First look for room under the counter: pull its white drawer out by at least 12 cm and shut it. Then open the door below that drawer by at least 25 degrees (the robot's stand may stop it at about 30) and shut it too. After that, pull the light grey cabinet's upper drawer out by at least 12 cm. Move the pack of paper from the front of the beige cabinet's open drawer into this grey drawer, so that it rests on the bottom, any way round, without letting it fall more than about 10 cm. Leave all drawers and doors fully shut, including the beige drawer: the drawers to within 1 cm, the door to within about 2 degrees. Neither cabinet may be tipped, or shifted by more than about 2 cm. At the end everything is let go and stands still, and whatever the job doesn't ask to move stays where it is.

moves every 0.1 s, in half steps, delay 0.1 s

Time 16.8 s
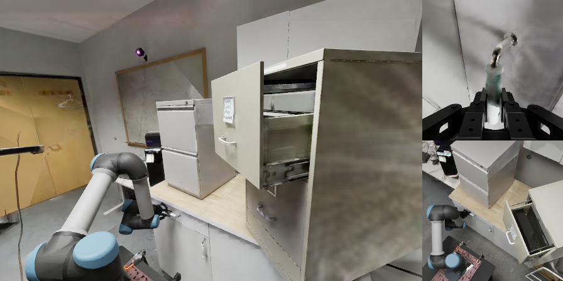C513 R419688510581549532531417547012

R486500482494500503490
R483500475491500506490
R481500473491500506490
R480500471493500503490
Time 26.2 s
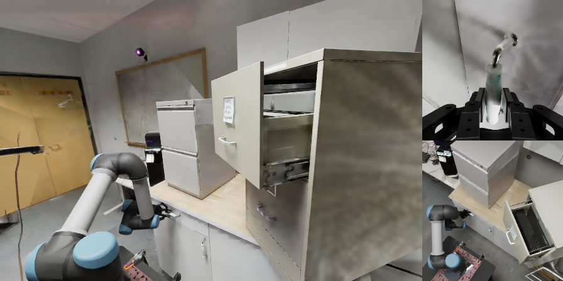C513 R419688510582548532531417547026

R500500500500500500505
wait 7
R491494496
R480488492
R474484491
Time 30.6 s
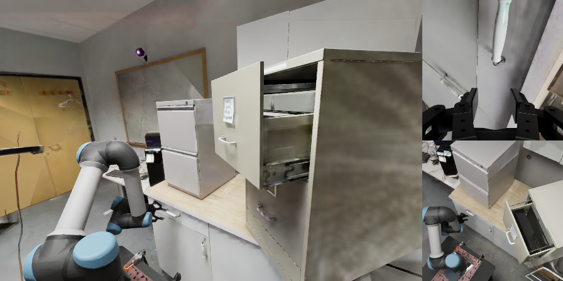C513 R416675490579554529529425559036

R550540486465486507500
R554546483461482508500
R555546481461480510500
R555548479459478510500
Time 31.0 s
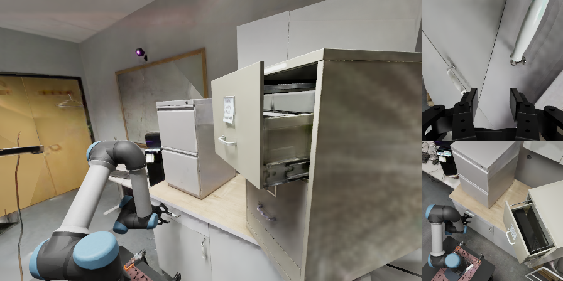C513 R424682488575562523525441576036

R556548475460478512500
R556548473462474512500
R555548471462472514500
R555548469462470516500
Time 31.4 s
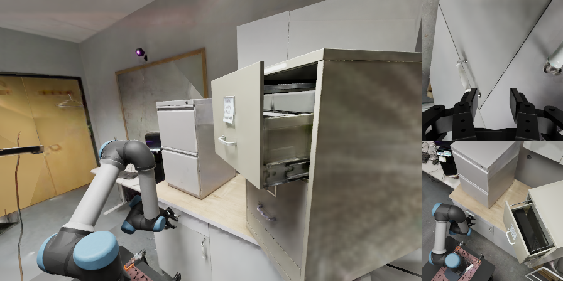C513 R434689484567572517516463591036

R553546469462468516500
R550546466467466517500
R546544466469464516500
R546542465473464518500
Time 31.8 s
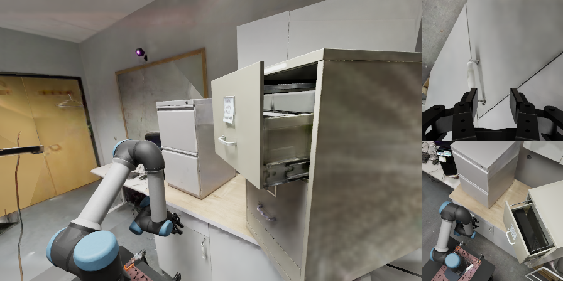C513 R444697479557581513499485599036

R542538465475464517500
R540536464477464517500
R536534466481462516500
R534530467483462516500
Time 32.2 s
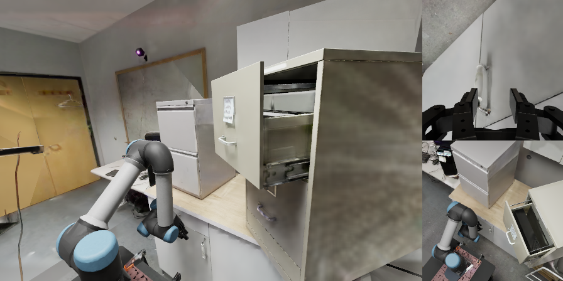C513 R451703473546588512477498597036

R531528470487464515500
R527524470491466514500
R525520473492466512500
R522518475494468511500
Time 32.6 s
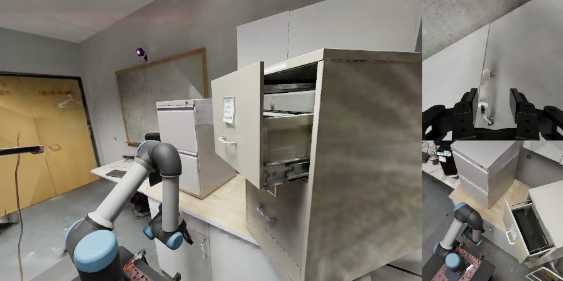C513 R457707468535593514456503590036

R520516478496470509500
R519514480500474508500
R517512480499476506500
R513510483499478506500
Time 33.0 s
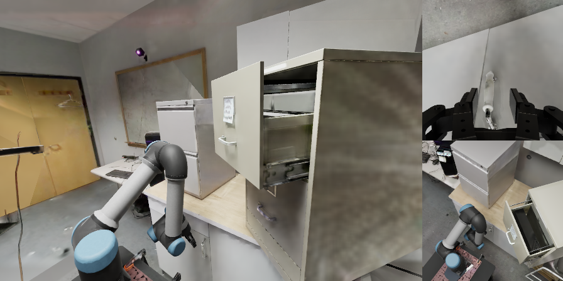C513 R461709464528594518440502580036

R509508486499482504500
R506506489501486504500
R504506491500490502500
R503506493500492502500
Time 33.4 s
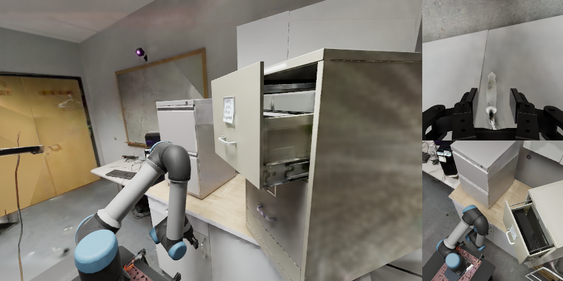C513 R463709462524595521432501573036

R501504496
R500504498
R498504498
R498504498
